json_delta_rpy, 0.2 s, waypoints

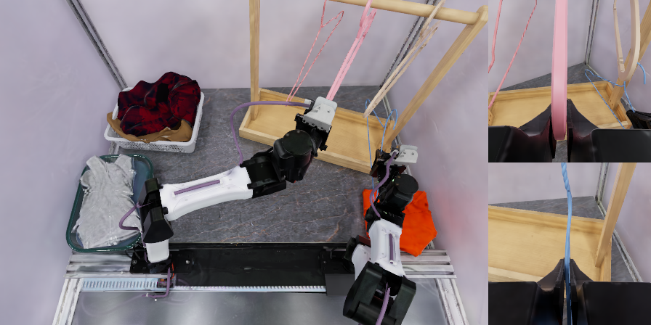R 301 -393 194, 99 -14 0, -14 -99 0, 4. L 284 -169 399, 88 -48 5, -48 -88 1, 7. Camera -162 1 967, 49 4 -87, 1 -100 -4

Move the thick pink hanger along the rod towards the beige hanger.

{"right": {"position": {"x": 0.0, "y": 0.1, "z": -0.2}, "grip": 0.00}, "left": {"position": {"x": 7.8, "y": -8.9, "z": -11.1}, "rotation": {"roll": 2.2, "pitch": 1.6, "yaw": -1.1}, "grip": 0.00}}
